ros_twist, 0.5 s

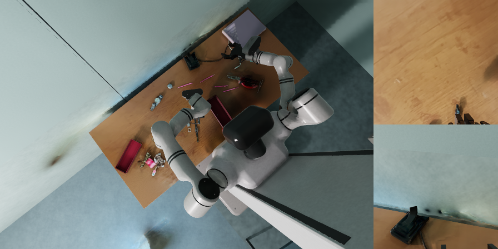R 425 -339 130, 79 19 -58, 25 -97 3, 64. L 261 15 35, 0 -1 -100, -54 -84 1, 8. Camera 118 199 1213, 12 -10 -99, -63 -77 0

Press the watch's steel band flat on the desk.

right_twist: {linear: {x: 0.000, y: 0.000, z: 0.000}, angular: {x: 0.00, y: 0.00, z: 0.00}}
right_gripper: {position: 0.064}
left_twist: {linear: {x: -0.027, y: 0.018, z: 0.058}, angular: {x: 0.01, y: 0.00, z: -0.01}}
left_gripper: {position: 0.038}
